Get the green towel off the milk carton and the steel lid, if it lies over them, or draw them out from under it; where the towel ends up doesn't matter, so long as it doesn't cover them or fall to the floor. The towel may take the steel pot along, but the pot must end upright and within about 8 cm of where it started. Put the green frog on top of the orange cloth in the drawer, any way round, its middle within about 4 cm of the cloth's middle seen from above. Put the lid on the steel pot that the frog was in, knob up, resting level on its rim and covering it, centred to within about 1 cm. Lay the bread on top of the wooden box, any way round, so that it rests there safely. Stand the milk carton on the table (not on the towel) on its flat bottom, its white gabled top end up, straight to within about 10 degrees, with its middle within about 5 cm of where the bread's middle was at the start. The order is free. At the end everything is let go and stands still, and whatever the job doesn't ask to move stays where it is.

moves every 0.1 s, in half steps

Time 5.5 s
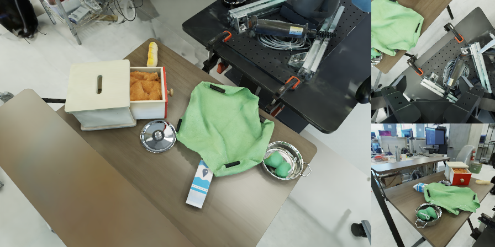C563 R551564375503600499496501600085

R503516478500508500500
R504534456500516500500
R509566418502530500493
R514592387502544500493
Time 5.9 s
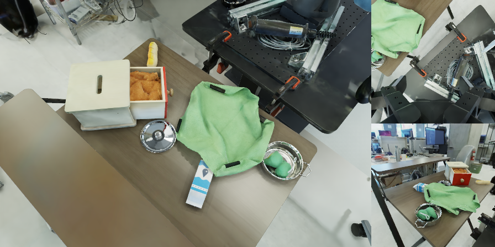C563 R551566372502600499500502600085

R518614361502552500488
R523626345502560500488
R525634337502562500489
R525638333502564500490
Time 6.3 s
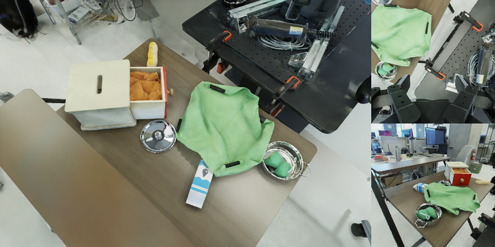C563 R552581352501600499525501597073

R527640331502566500489
R527642331502566500490
R527642331502566500490
R525640331502566500490
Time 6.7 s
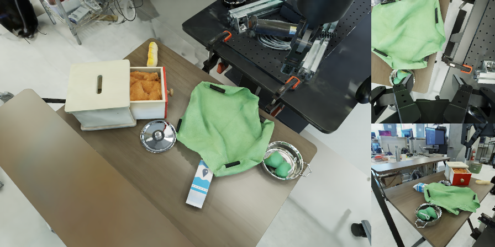C563 R555597331501600499551501586063

R525638331502562502490
R523638329502558502490
R523636333502554502489
R523634335502550500490
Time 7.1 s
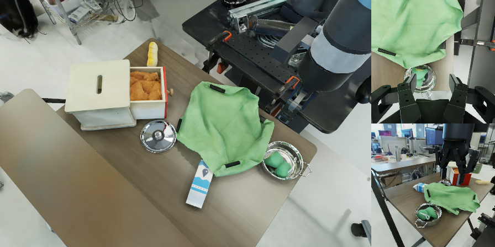C563 R557613311500600499570501571053

R520616359502542500492
R517600381502534500493
R512570421500522500500
R509546450500514500500
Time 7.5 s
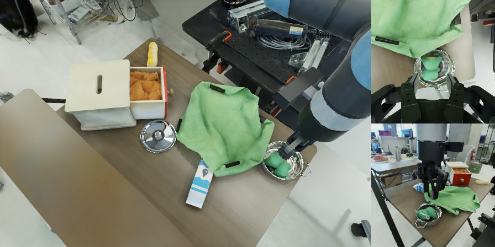C563 R559625296500600500580500560046

R505526474500508500500
R503514488
R502508496
R502504498
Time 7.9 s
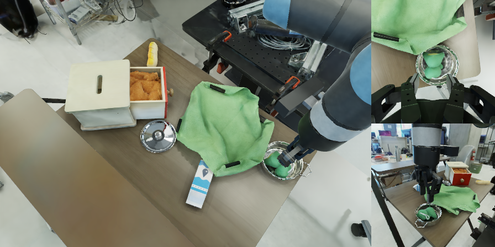C563 R559627294500600500582501558045

hold
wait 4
R502528504500502500500
R504554506500506500500
R504576508500508500500
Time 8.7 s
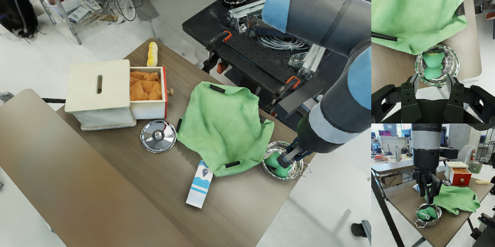C563 R559629293500600500582501557045

R504590508502510500500
R504586508502508500500
R504578506
R504568506
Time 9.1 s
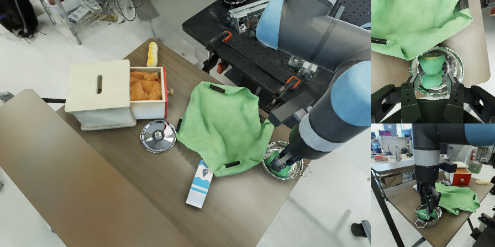C563 R559639294500600500584500554045

R502560504
R502544504
R502528504
R502516504
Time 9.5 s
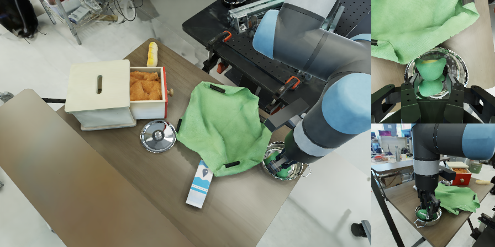C563 R559645294500600500584500554045

R502510504
R502506504
R502504504
R502504502500500500460
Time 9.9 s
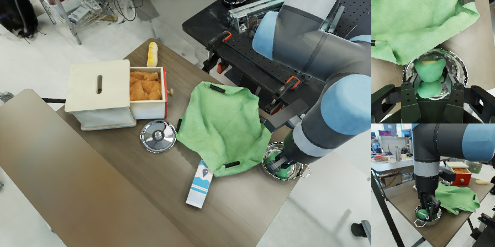C563 R560646294500600500584500554045

R500502502500500500460
R500500500500500500460
hold
R500500500500500500467
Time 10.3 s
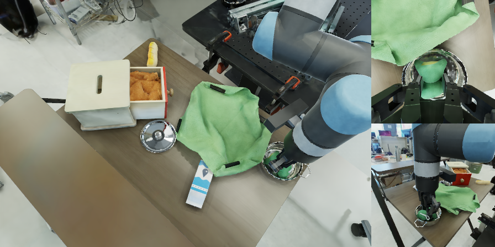C563 R560646295500600500584500554030

R500500500500500500470
R500500500500500500470
R500500500500500500470
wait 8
R500472500
R500444500
R484396507500496500490
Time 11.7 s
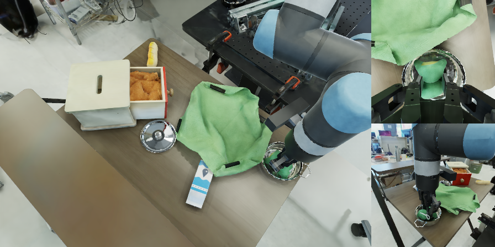C563 R560644295500600501584500554029

R469356514498492500490
R428352534498474500490
R391358554498458500490
R358380572498444500490
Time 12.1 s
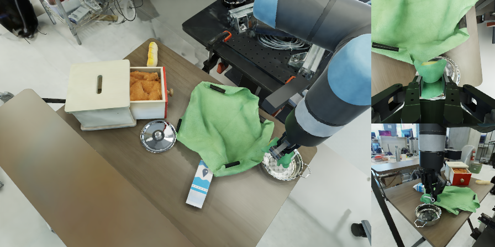C563 R553628298500600501579500561029

R335400585498436500490
R321424592498430500490
R312440598498426500490
R308458600498424500490
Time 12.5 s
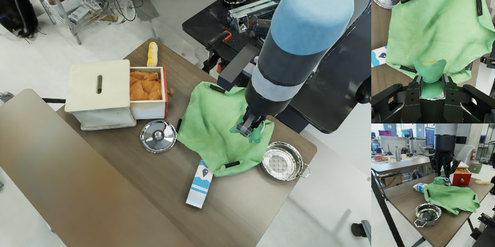C563 R533619309500600500559499581029

R306470601498424502490
R304480603498422502490
R304486603500422502490
R304492605500426500490
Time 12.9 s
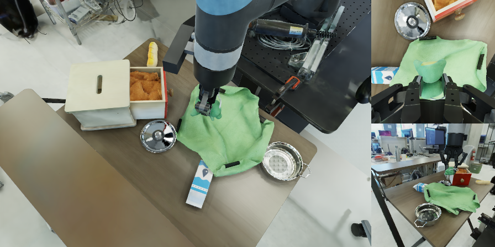C563 R510617321500600500530500595029

R304494605500432500490
R306496605500438500490
R308496604500442500490
R335496589500452500490
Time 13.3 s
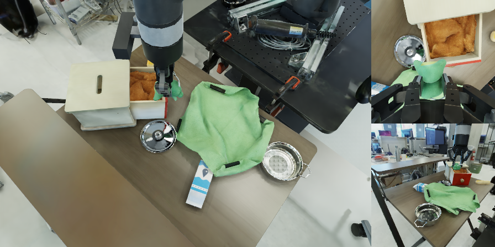C563 R487616334500600500504500600029

R362496576500460500490
R405496553500472500490
R440496533500482500490
R465496518500490500490
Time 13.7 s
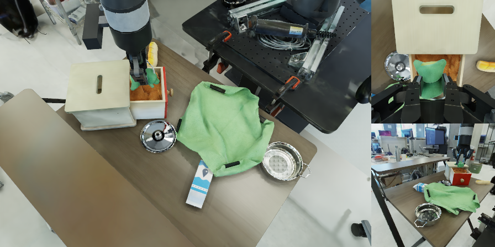C563 R474616341500600500490500599029

R481498509
R490498505
R494498504
R496498502
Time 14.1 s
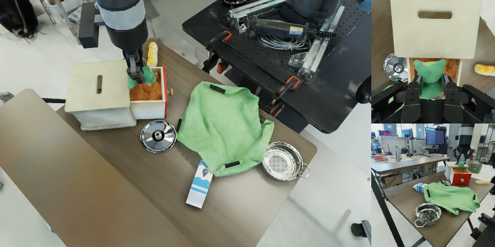C563 R473616342500600500488500599029

hold
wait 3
R508516500
R516530501500502500490
R516544501
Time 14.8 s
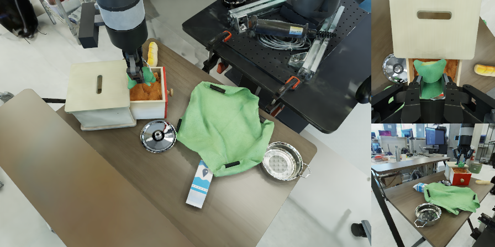C563 R473617342500600500489500599029

R516552501
R512558501
R510560501
R508554498
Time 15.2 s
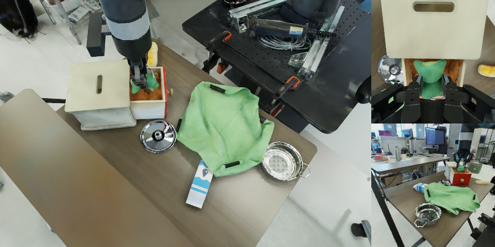C563 R474623342500600500489500599029

R506550498
R506536498
R504526498
R504516498
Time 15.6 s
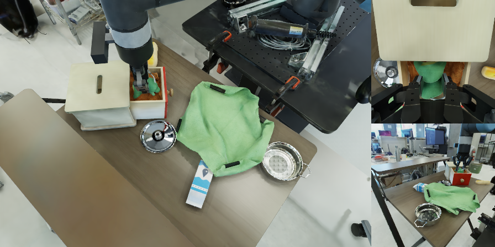C563 R474628342500600500489500599029

R504510498
R506506498
R506506500
R506504500500500500517
